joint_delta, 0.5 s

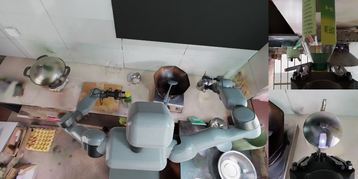R joints 91 31 -158 79 114 -34 -15, 539 -583 252, 44 0 -90, 2 -100 0, 11. L joints 23 -41 30 -69 127 21 -68, 471 95 172, 4 -99 -17, 100 4 0, 42. Camera -96 8 1368, 47 2 -88, 5 -100 0

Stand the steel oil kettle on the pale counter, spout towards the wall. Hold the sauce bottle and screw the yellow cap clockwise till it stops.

R453489522484496508499489 L498502501501501499501458
